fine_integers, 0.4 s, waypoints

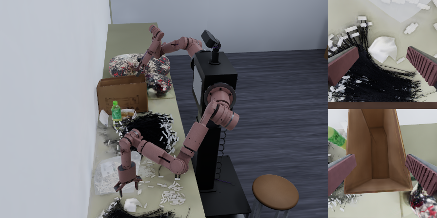R 393 -440 287, 53 3 -85, -2 -100 -5, 81. L 469 468 82, 0 0 -100, -90 -43 0, 81. Camera 401 1561 1343, -8 -82 -56, -99 10 0
39253,-44046,28663,-29794,558,-8585,8119,46920,46840,8190,-26552,16767,-73,8140

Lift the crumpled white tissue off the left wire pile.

39258,-44062,28666,-29789,580,-8593,8119,46894,46849,1265,-26679,16622,-10,8140
